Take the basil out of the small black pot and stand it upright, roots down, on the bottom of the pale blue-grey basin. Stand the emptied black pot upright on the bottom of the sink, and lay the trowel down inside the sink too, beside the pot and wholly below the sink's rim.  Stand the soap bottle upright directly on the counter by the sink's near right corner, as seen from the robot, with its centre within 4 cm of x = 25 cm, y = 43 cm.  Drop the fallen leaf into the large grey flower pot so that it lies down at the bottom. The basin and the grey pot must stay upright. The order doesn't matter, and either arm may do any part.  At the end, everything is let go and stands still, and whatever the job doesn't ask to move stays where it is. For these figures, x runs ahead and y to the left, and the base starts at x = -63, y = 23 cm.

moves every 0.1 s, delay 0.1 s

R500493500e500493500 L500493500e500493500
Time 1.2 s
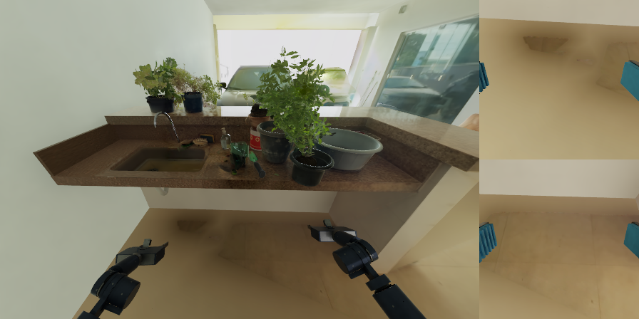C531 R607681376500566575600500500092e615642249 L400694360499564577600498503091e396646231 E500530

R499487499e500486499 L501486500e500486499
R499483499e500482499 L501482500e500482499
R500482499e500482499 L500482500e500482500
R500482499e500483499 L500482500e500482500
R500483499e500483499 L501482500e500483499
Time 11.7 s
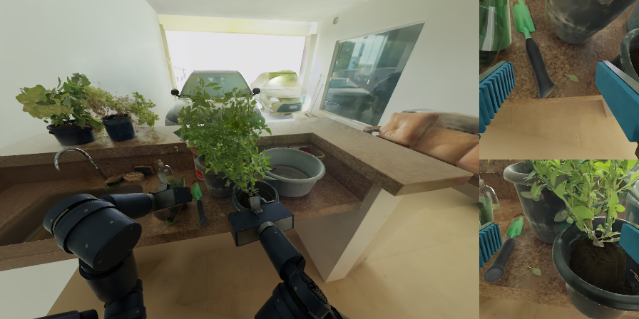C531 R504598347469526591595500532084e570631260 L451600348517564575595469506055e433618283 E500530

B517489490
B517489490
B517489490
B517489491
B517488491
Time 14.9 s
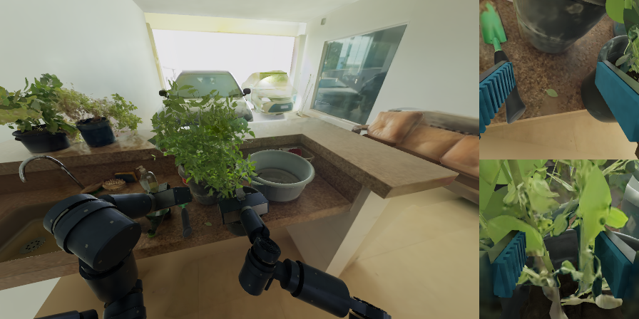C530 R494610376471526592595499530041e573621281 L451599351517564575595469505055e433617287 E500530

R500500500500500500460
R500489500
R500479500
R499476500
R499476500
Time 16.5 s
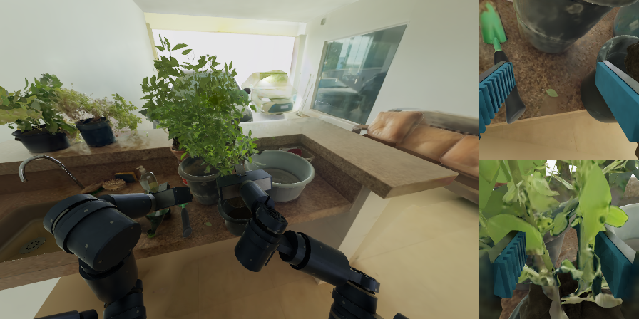C530 R494582376471527592595499530040e569606293 L451599351517564575595469505055e433617287 E500530

R521468523
R531483534
R536493538
R536498538
R536500539
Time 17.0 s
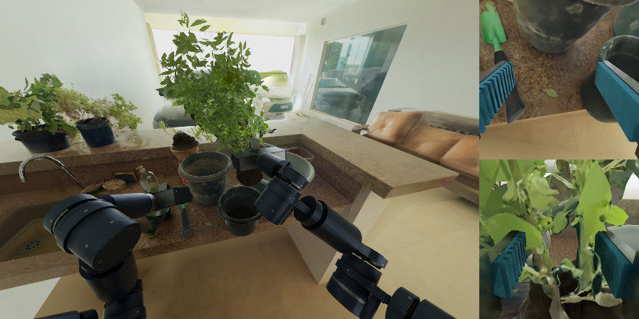C530 R508570392471527592595499531040e576598301 L451599351517564575595469505055e433617287 E500530

R537499539
R537499539e516499505
R537499538e513498504
R537501538
R535503538
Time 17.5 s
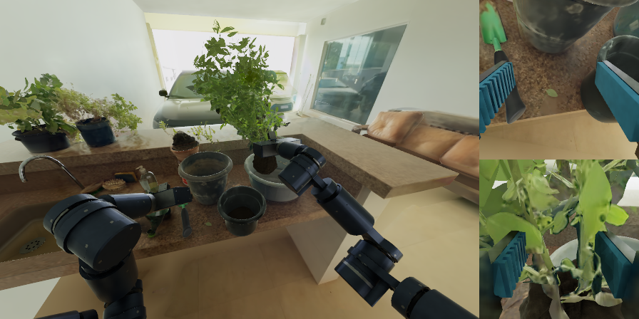C530 R527570413471527592595499531040e587596305 L451599351517564575595469505055e433617287 E500530

R534511536
R532519533
R525529527
R521536521
R517542517
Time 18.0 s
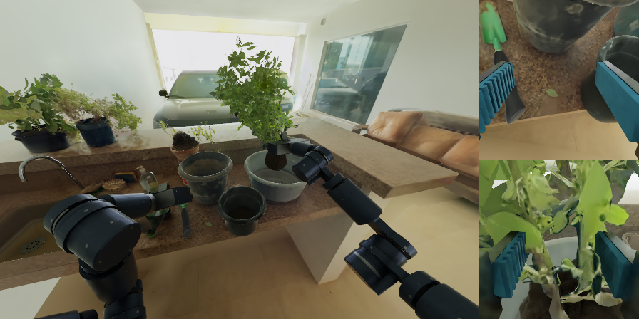C530 R544580431471527592595499530040e595596307 L451599352517564575595469505055e433617287 E500530

R514543514
R510540510e510509495
R507536508e509507496
R506532505
R502529502
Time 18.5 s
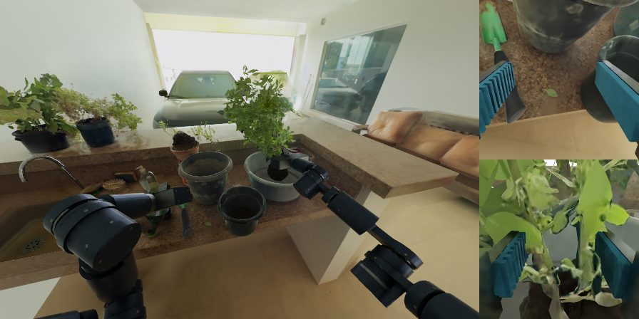C530 R550602437471527592595499530040e599602304 L451599352517564575595469505055e433617287 E500530

R500523500
R500516500
R500511500
R499509500
R499508500
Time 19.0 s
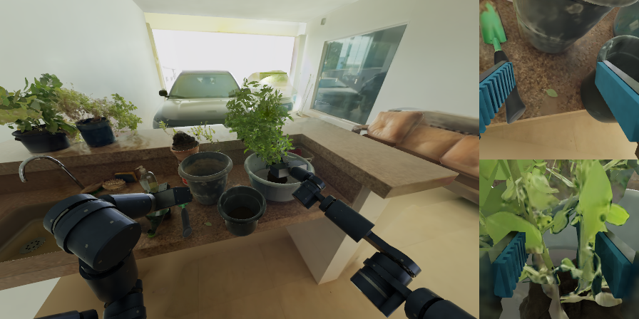C530 R550612437472527592595499530040e598606301 L451599352517564575595469505055e433617287 E500530

R500508500
R500505500
hold
hold
hold
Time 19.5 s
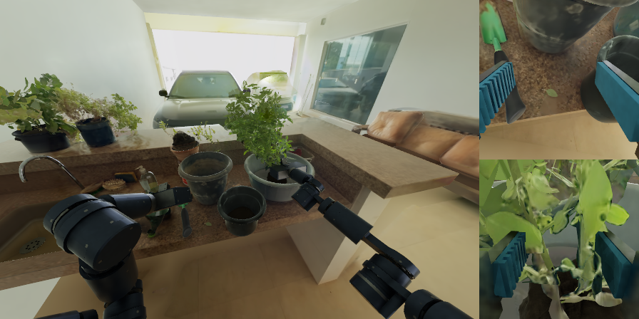C530 R550614437471526592595499530040e597606301 L451599352517564575595469505055e433617287 E500530

R500499500500500500540
R500499500500500500540
R500500500500500500532
R500500500500500500510
hold
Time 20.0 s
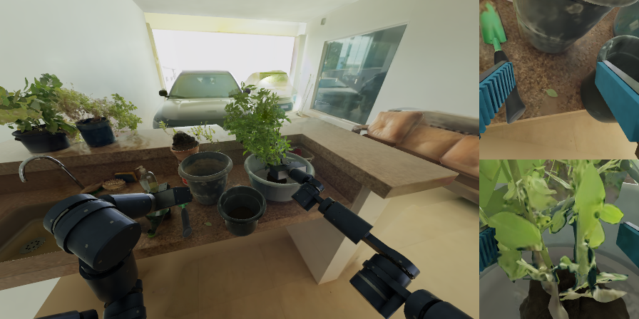C530 R550614437471526592595499530080e598607301 L451599352517564575595469505055e433617287 E500530

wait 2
R504495488
R507492477
R510490470
R511489465
R511488461
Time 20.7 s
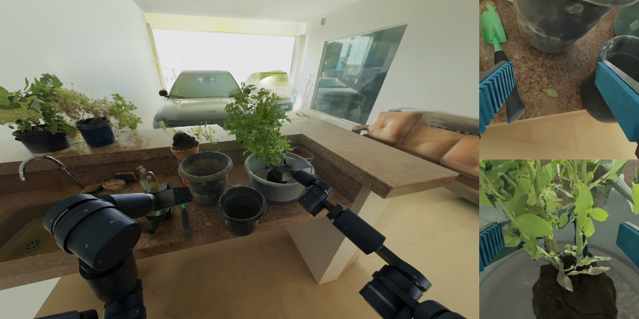C530 R552609427471525592595499531080e604613296 L451599352517564575595469505055e433617287 E500530

R509485459
R507484454
R507483450e522511482
R508483451e521508484
R509484452
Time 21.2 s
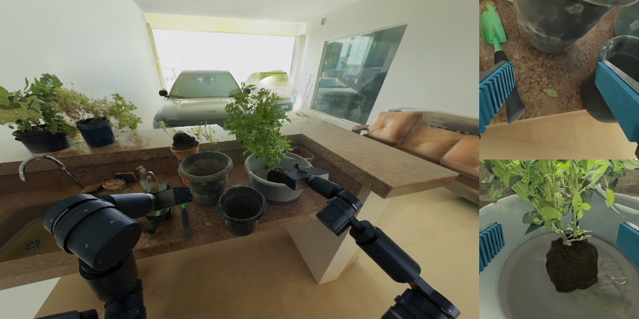C530 R557600402471525592595500530080e615621287 L451599352517564575595469505055e433617287 E500530

R506486461
R504490471
R502495485
R501500497
hold
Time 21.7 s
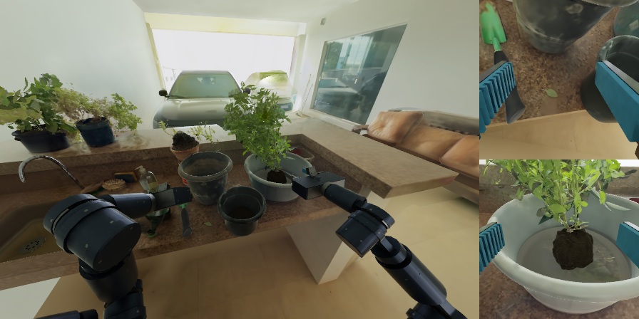C530 R559595387471525592595499530080e619624282 L451599352517564575595469505055e433617287 E500530

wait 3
B502499495
B503499489
B504498485
B505498481
B505498480
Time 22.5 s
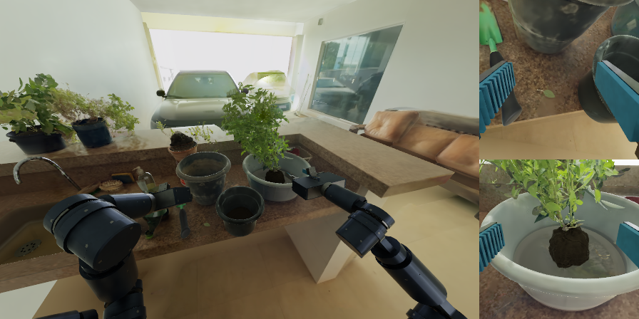C530 R560595387471525592595499530080e619624281 L452599352517564575595469505055e433617287 E500530

B505498479
B505498479
B505498479
B505498479
B505499479
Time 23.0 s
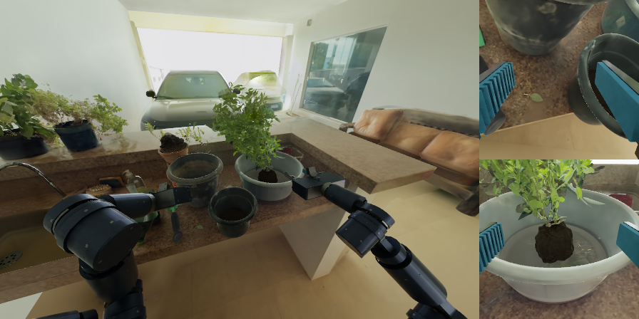C531 R558594384472525593596499529080e616624278 L449598350518564575595469504055e430616285 E500530

B505499479
B505499479
B505498479
B505498479
B505498479
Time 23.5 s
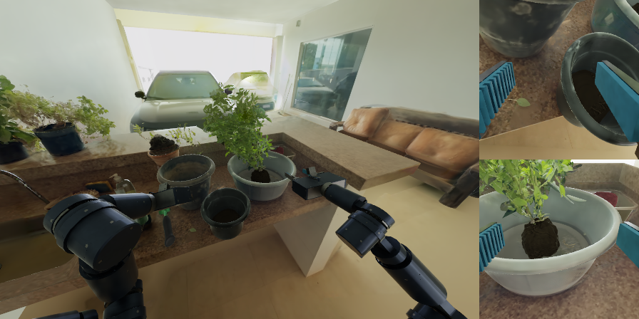C531 R561596383471525592595499530080e620626278 L452600348517564575595469505055e434618284 E500530

B505498479
B505498479
B505498479
B505499479
B505499479
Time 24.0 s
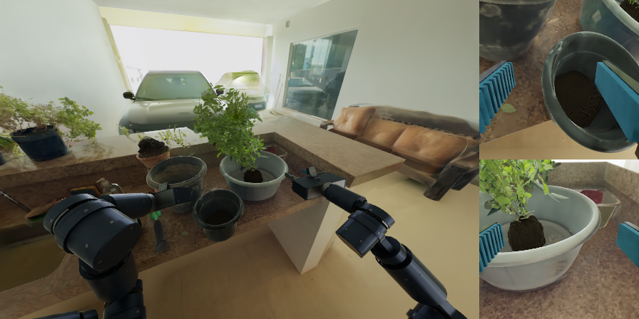C530 R559595382472525593596499529080e617625276 L451599348518564575595469504055e431617283 E500530

B504499484
B503499490
B502499494
hold
hold
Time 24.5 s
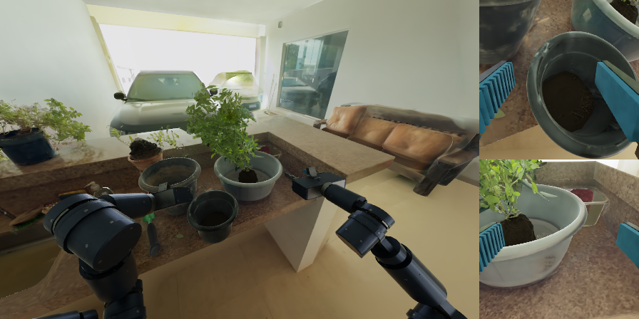C530 R559595382472525593596499529080e617625276 L450599347517564575595469505055e431618283 E500530

hold
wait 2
L497512506
L495524511
L495531512
L494534514e471525482
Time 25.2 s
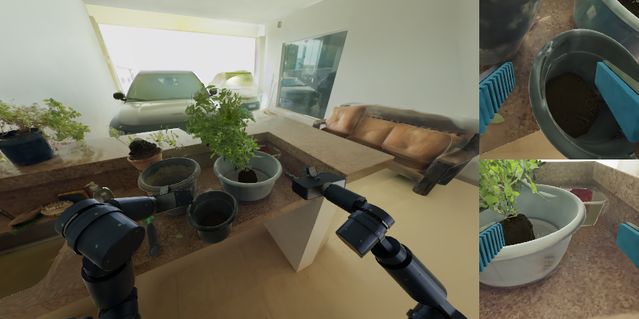C530 R559595382472525592596499529080e617625276 L449605351518563575595468504055e427622280 E500530

L496530513e472520485
L497525511
L499521510
L501519509
L502515507
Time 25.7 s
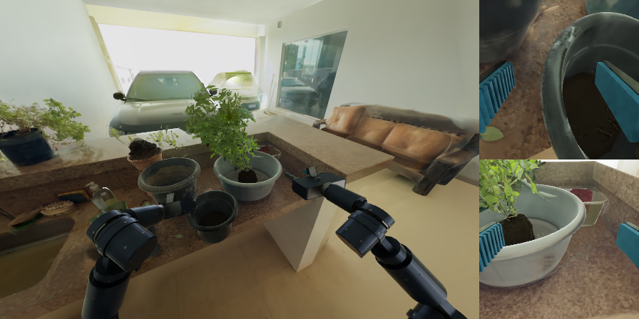C530 R559595382472525592596499529080e617625276 L447620357518563575595468504055e417631273 E500530

L502512506
L501510505
L501509505
L501505503501500500460
L500501500501500500460
